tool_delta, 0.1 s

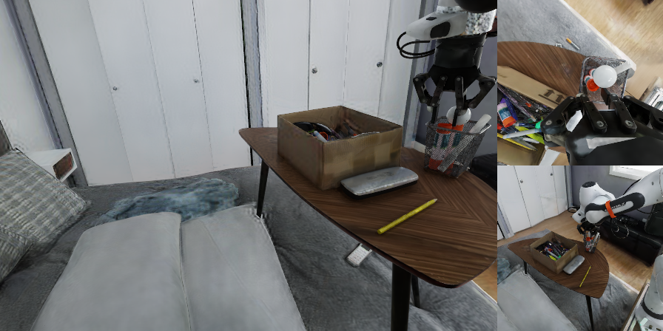R 404 195 608, 12 99 11, 74 -1 -67, 35. Camera 319, -2 42 91, 100 5 0

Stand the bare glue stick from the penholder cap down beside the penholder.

R498501500501499499499
